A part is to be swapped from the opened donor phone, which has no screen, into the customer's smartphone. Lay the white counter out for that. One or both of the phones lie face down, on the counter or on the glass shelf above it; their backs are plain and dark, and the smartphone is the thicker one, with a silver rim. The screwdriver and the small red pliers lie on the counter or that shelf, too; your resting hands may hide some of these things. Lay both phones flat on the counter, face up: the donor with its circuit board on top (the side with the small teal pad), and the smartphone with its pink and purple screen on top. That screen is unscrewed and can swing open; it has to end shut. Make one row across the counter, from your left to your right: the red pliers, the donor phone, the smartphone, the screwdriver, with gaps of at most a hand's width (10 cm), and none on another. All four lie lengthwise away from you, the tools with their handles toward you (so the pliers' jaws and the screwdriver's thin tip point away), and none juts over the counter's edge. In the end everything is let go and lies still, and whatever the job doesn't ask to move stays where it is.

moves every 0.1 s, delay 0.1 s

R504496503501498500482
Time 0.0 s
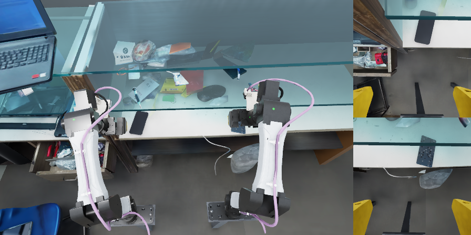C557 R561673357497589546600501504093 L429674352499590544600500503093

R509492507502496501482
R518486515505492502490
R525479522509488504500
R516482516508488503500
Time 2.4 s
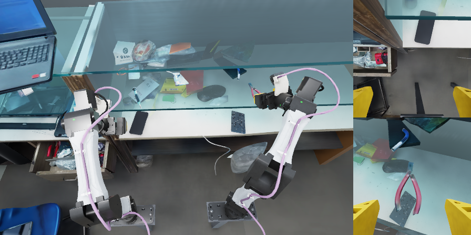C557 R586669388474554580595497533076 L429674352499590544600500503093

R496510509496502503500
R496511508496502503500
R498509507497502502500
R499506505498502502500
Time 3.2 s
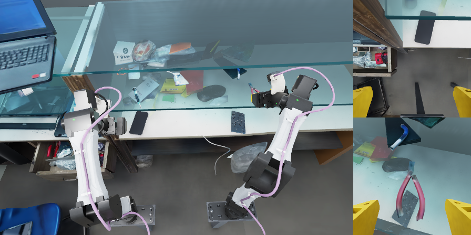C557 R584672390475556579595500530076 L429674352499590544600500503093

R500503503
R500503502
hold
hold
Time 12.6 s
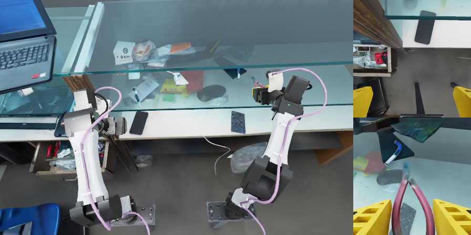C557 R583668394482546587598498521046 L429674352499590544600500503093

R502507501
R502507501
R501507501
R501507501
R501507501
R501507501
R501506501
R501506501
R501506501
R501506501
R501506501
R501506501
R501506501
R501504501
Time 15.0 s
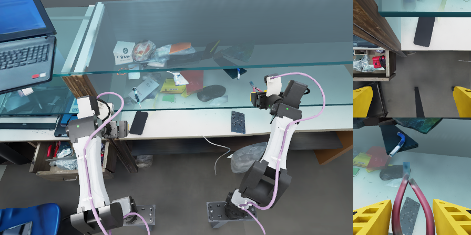C557 R579670387483548586598500520046 L430680353500585553600499502093

R471481467503501498500 L511496529527505499500
R474489468 L514496531527505500500
R474496467500502499500 L518498532528505500500
R474498467 L519500529527505500500
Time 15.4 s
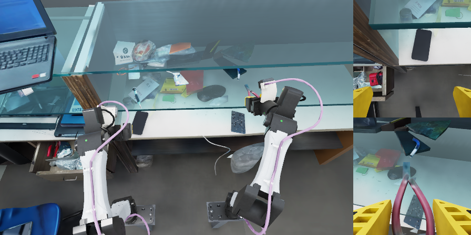C557 R571666377484547587598497519046 L434687359501573568600500497093

R473497464501502499500 L518499529527503500500
R473497463502503499500 L517497532528502500500
R472503461501503499500 L518500531527501500500
R473508462 L515502531526500500500
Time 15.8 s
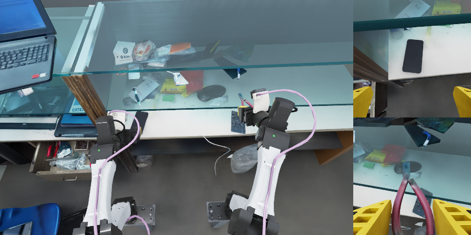C557 R562667366485547587598497519046 L441696364507562578600501491093

R476513464500503500500 L513501530525498500500
R477518465500504501500 L512500530524497499500
R486511477500504501500 L507491525520497499500
R488515482500505501500 L505494526518497498500
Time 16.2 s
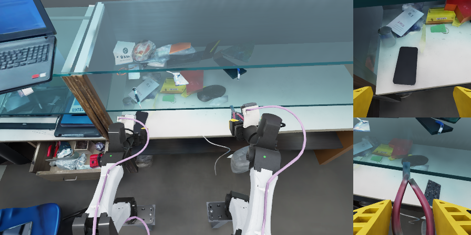C557 R553673355484548586598497520046 L446705369508552585599502489093

R489520486501506501500 L504497528519497498500
R485527485501505501500 L507505527517498498500
R484514499509506501500 L504511530516499498500
R485500515517508502500 L501506534517500497500
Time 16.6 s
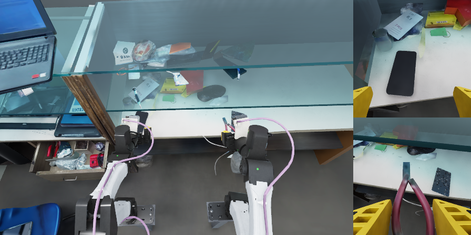C557 R548684350484552584598500519046 L447711375508547588599502490093

R489491523519509503500 L499500533517500497500
R489490526518510504500 L496499530516501497500
R487490528516511505500 L491499529515501498500
R481497530513510506500 L488505529513502498500
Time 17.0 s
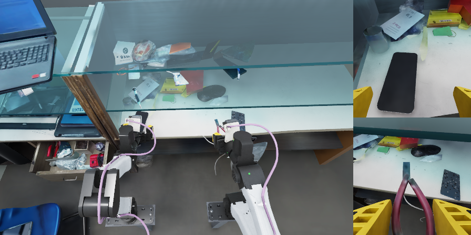C557 R540690354484546587598500518046 L447720383508542590600502490093

R488495524511509506500 L493500522511503498500
R488493524511510506500 L495494518511503499500
R483492524511509506500 L496489518511504500500
R474493527511508506500 L493495518509503500500
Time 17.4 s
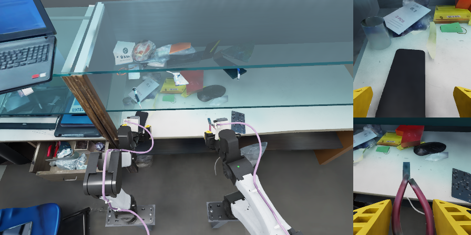C557 R532697360486546587599503514046 L444728387509540591600499490093

R480492522510507506500 L494494516507503500500
R481492522510508505500 L497487514508503501500
R478489523511508506500 L500481513509503501500
R469492526511507506500 L500482512508502501500
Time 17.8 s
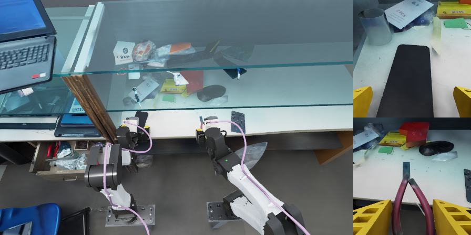C557 R523703366487547587599504513046 L442731388510542590599498490093

R477488521510507506500 L499484512508502501500
R478483522512507506500 L499484511507501501500
R474480525513507507500 L499484511507502501500
R466484528512506507500 L499484511507501501500
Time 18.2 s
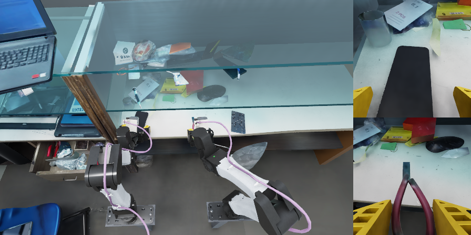C557 R516710369489548587599503511046 L442731388510541590599498489093

R472480524512506507500 L499484511507501501500
R473477525513506507500 L499486509506501501500
R471478528513506507500 L499491505504501501500
R464485531512506506500 L499497502
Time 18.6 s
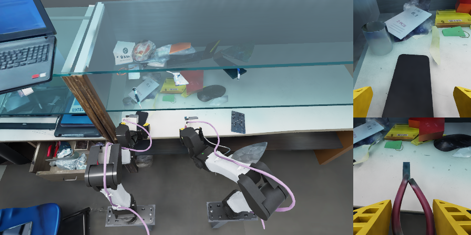C557 R507715373490548587599503510046 L442728390511537592599500489093

R471485525511505506500
R473486525510505506500
R473486529510505506500
R467490534510505505500
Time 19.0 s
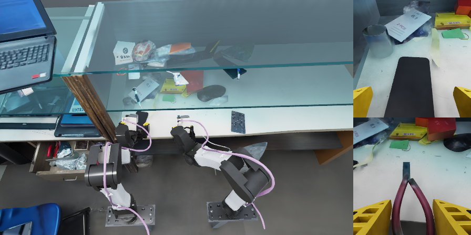C557 R498720380491546588600502509046 L442727391511536593599501488093

R473489526509504505500
R476490528508504504500
R477490533508504504500
R474492538508504504500
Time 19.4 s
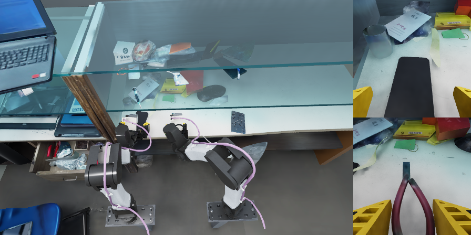C557 R490725387491546588600502509046 L442727391511536593599501488093

R478498535506503503500
R483500532505502502500
R488499524503501502500
R492500519502501503500
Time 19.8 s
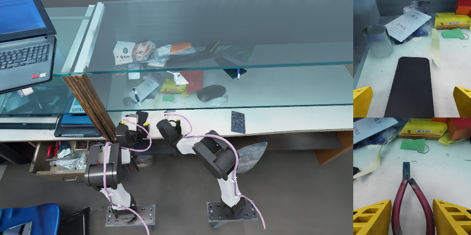C557 R484731394492547588600501509046 L442727391511536593599501488093

R495501513501500502500 L499503499
R495503510500500502500 L499505498498499500500
R495500509 L499505498
R496498508500501501500 L499507496497499500500
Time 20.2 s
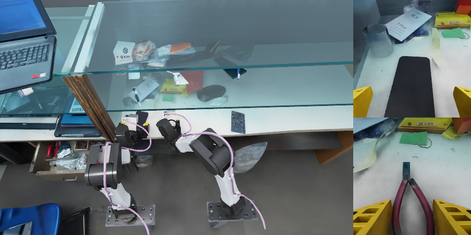C557 R484735395491550586600501510046 L442728391511536593599500488093

R497497507500501501500 L498510495495499500500
R498498507500501500500 L498512494494498500500
R499499506 L498513494494498500500
R500500505499502500500 L498515493493498500500
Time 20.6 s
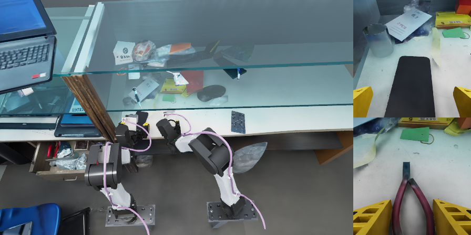C557 R483736395491552585599500510046 L442728391511536593599500488093

R500500505499502499500 L497517492492497500500
R501500504 L497519490491497500500
R500499505500501500500 L497519490491497500500
R500497506 L497517491492497500500
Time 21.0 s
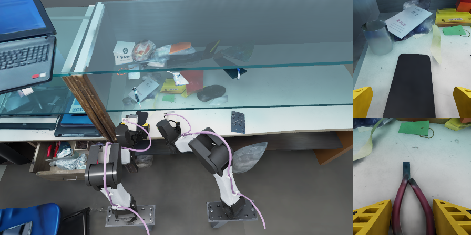C557 R484738394492553584599499510046 L442729390511539592599500488093

R500497506 L497515492493498500500
R499497506 L497514492494498500500
R500497506 L497513493494498501500
R500497506 L497513493494497501500
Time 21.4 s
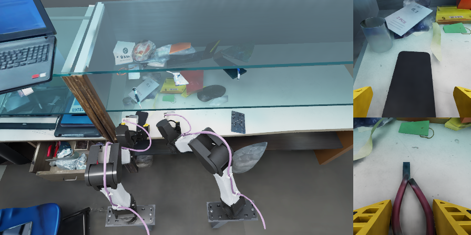C557 R484738394492553584599499510046 L441730390511540591599500488093

R500497505 L498512493495498501500
R499497504 L498509494496498500500
R499497502 L499506496
R499497501 L500505496
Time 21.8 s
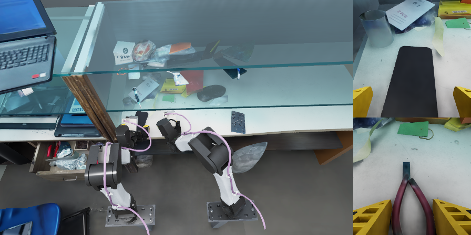C557 R484738395492554584600500510046 L441732389509543590599500490093

R499498501 L500503497
R500498500 L501501498
R500498500
L501498500
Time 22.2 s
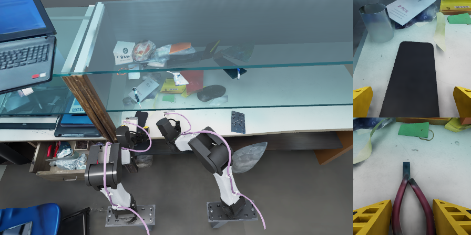C557 R484738395492553584600500510046 L441734388509545589600500491093

L501498501
L501498500
L501498501
L501498501
L501498501
hold
L500498501
L500498501
hold
